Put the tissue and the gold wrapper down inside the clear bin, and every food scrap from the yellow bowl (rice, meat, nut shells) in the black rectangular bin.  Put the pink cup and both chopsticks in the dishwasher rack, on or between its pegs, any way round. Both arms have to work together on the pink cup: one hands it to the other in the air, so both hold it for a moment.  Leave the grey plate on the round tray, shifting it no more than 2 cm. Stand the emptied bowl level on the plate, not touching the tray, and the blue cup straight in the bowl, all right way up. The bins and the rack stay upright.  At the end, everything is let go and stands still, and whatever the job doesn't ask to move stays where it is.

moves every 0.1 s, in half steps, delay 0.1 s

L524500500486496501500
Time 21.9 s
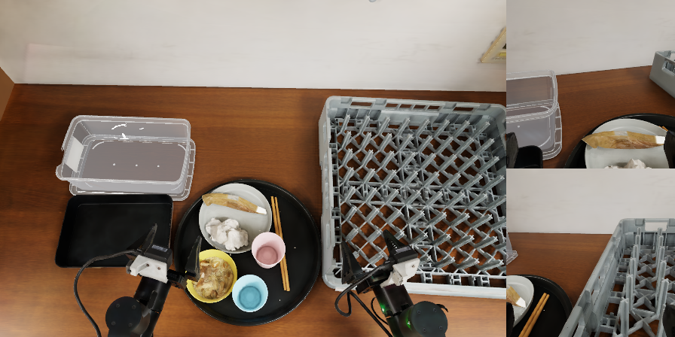C563 R559681303472508596595514526094 L465680306529506596596499471094

L548500500472492502500
L554492504462482505500
L533466514468466504500
L522464520470456502500
L524466520470456500500
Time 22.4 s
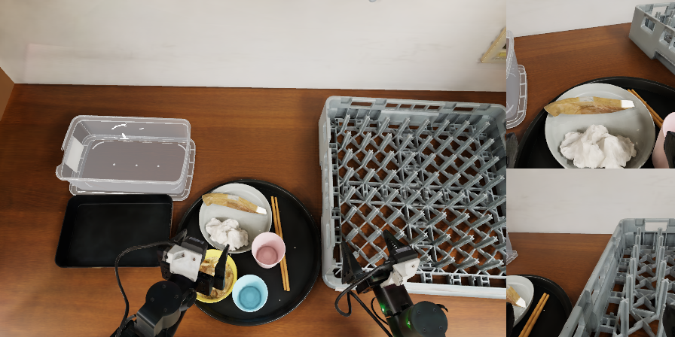C563 R559681303472508596595514526094 L480686304532535588594498467094

L534464519472458496500
L544462519473462492500
L554462518475464490500
L563464517473468488500
L570466519473470486500
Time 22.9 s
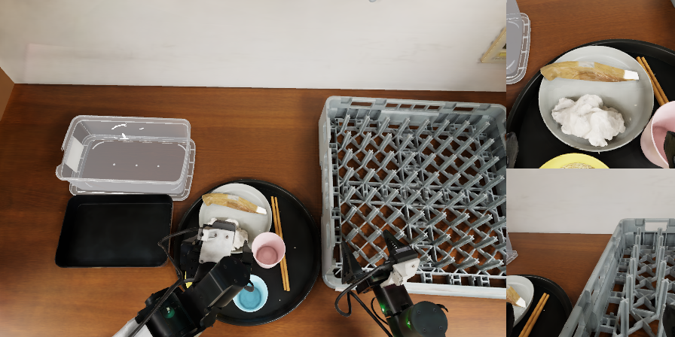C563 R559681303472508596595514526094 L488689305510563577599503484094

L573468516473470486500
L579472514471472486500
L585480512467476484500
L567480509479482482500
L563488505479486484500
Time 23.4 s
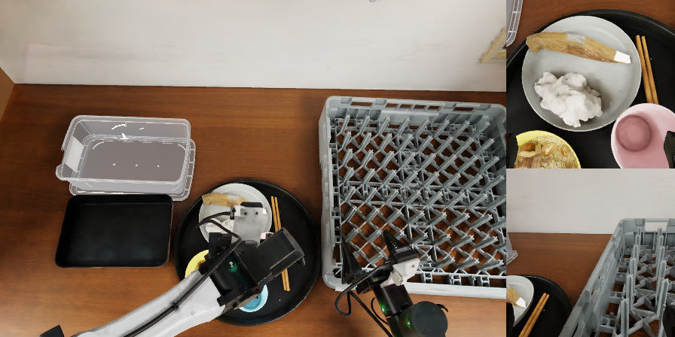C563 R559681303472508596595514526094 L499689306496581559600505500094

L556494500477488490500
L560498503477488492500
L548504502483490491500
L540502503491494491500
L530502504495496490500
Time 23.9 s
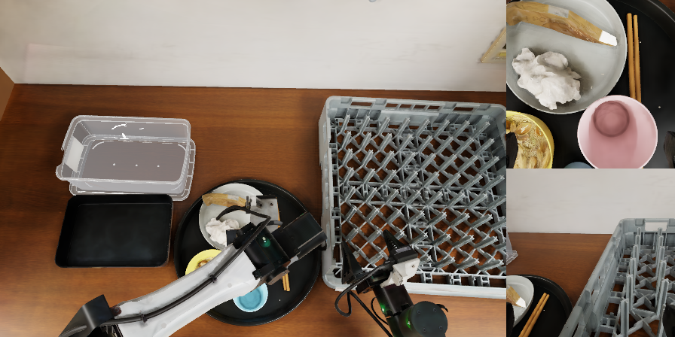C563 R559681303472508596595514526094 L506692306492589544600505508094

L526500504497498492500
L525496506500498494500
L527496508502498494500
L529496510501498492500
L529494510501498492500
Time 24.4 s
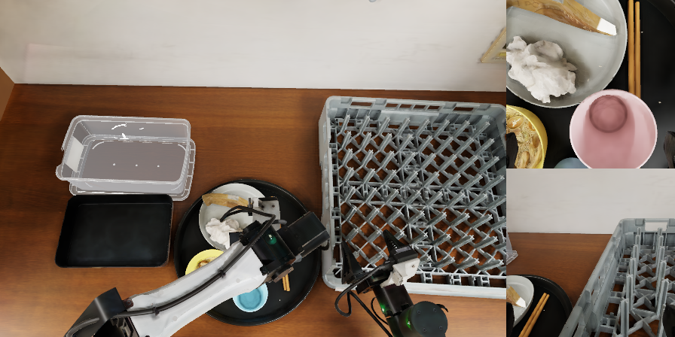C563 R559681303472508596595514526094 L507695305491591540599505509094

L529492510501500492500
L527488510503500492500
L525484510505500492500
L523482510505500492500
L523482510505500492500
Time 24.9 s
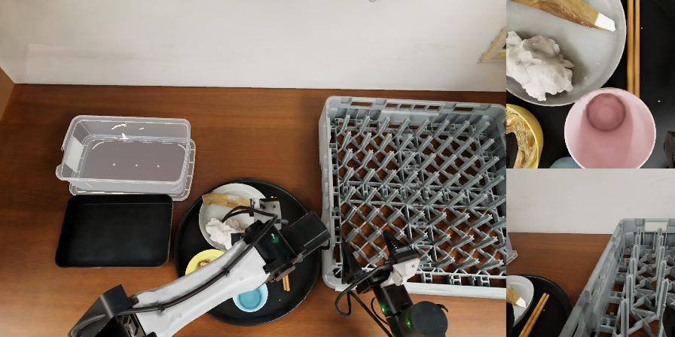C563 R559681303472508596595514526094 L508696305491592539599505510094

L523482510505500492500
L519486509504500494500
L512492505
L506498502
hold
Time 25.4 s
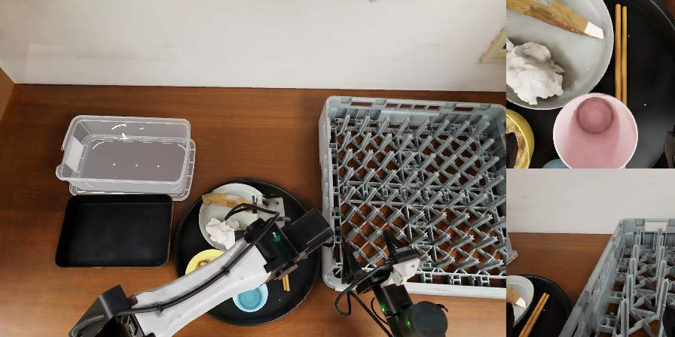C563 R559681303472508596595514526094 L511694306494591541599501510094

hold
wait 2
L498530494498502502500
L495560490498504504500
L487574481495504510500
L472590478491502515500
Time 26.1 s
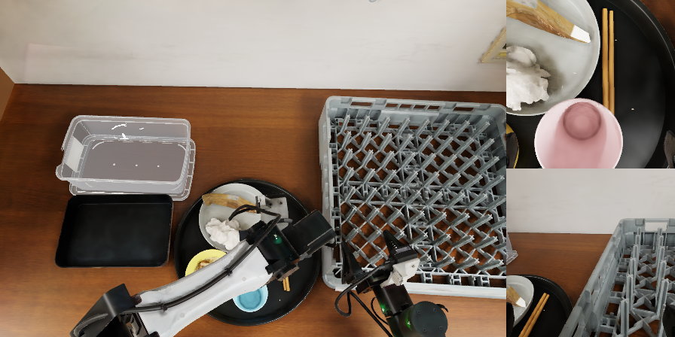C563 R559681303472508596595514526094 L513697307498590543600498510094

L473590486493500511500
L471580488495500510500
L469568486493500513500
L479536494497500508500
L488514499500500504500
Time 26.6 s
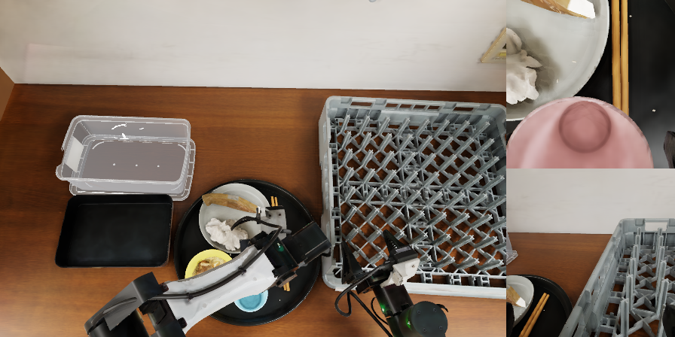C563 R559681303472508596595514526094 L513710306496591541600500509094

L488506499
L486508497
L484508497
L484508497
L484508497498500504471
L484508497498500504471
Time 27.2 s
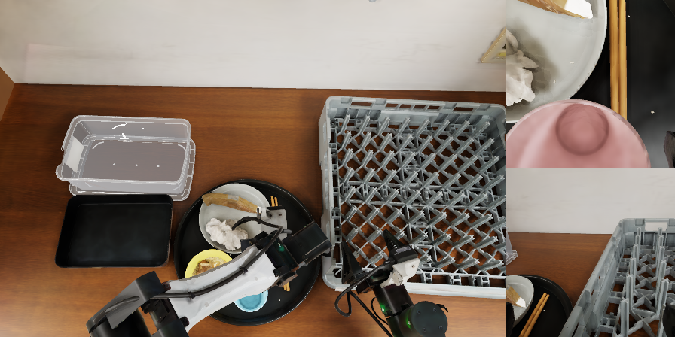C563 R559681303472508596595514526094 L513710306497591541600499509087

L486508497498500504486
L486508497498500504491
L486508495498500504491
L488508495498500504491
R495494508489496511500 L485484493500500502490
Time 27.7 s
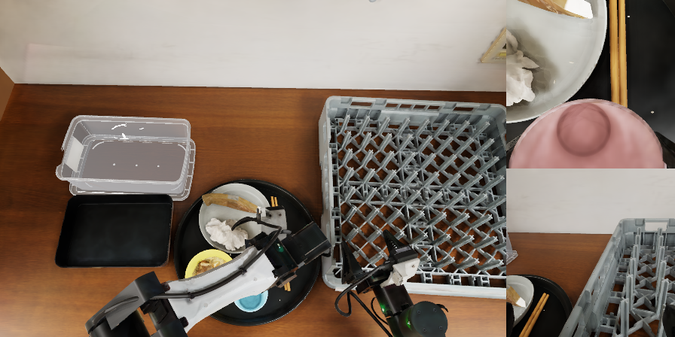C563 R559681303472508596595514526094 L513710306497591542600499509075

R491490515480492524500 L483462491
R485484519472490532500 L479436494502500498490
R479468520475486540500 L486412503505498488490
R473464520475484542500 L493416513504496472490
R473468520471484544500 L497428518499494460490
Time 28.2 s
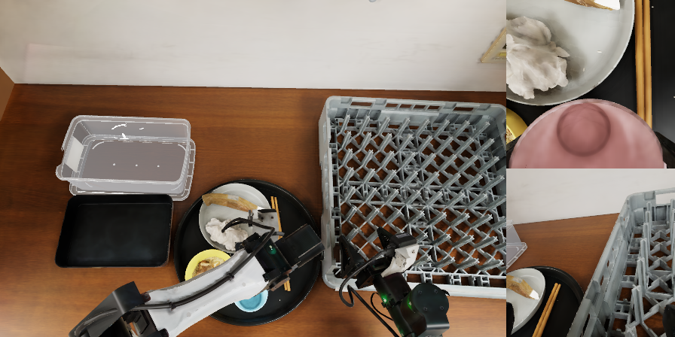C563 R558684306467521592592531526094 L507705303494592539600503509075

R471466520471484544500 L506446522496494450490
R471464520473484546500 L511462517492496446490
R471464520473484546500 L517466515490498445490
R471466520473484544500 L521464514490498443490
R472464522473484544500 L525462514492500442490
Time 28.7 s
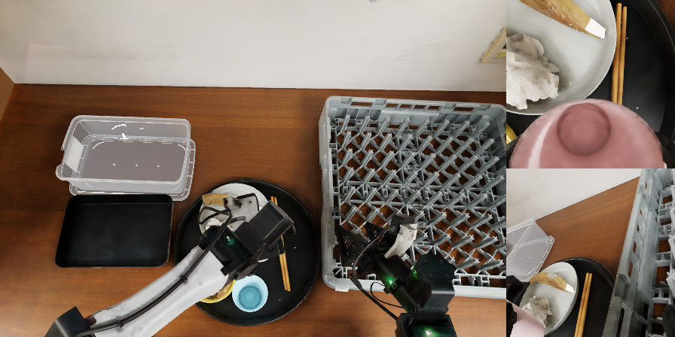C563 R554683310453531583578559522094 L505698308518591538595474516075

R474464522473484544500 L525460512491500440490
R474464522473484544500 L525458512491500440490
R474464522473484544500 L523456512489500441490
R474464522473484542500 L525454512489500439490
R474466524471484542500 L525452512489500437490
